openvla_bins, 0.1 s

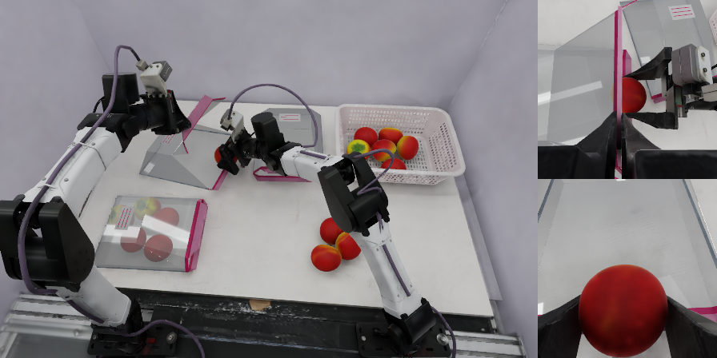R -129 -70 982, -85 -8 52, 39 -75 53, 69. L -209 -145 835, 47 -32 82, 88 9 -47, 3. Camera 838, -3 -57 -82

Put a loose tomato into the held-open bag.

121 126 131 129 124 130 99 128 129 128 127 127 127 0
